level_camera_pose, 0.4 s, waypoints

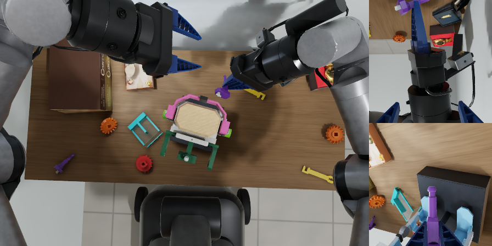R 91 675 142, -55 83 -9, 81 51 -31, 10. L 5 482 169, 70 71 -1, 1 1 100, 53. Camera 858, -4 100 6, 100 4 0
R523669285445583491581551469010 L501620292570571499501501600053

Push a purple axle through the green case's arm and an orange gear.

R519655286436577493557541429000 L501620292570571499501501600054
